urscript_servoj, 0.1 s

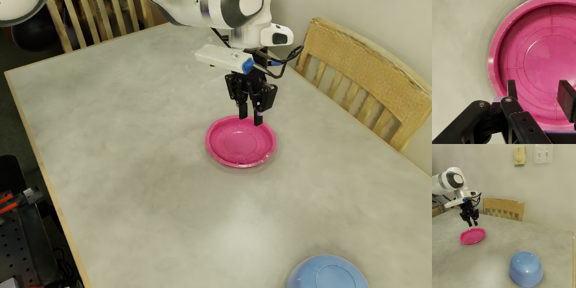R joints -6 46 15 -86 -31 119 11, 675 6 92, -11 -28 -95, -18 95 -26, 43. Camera 278 -486 677, 36 58 -73, 85 -53 0
servoj([-0.1041, 0.8069, 0.2534, -1.4964, -0.5346, 2.0729, 0.1942])
rq_move(130)

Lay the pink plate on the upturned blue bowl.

servoj([-0.1683, 0.7446, 0.3390, -1.6947, -0.4008, 2.3360, 0.3181])
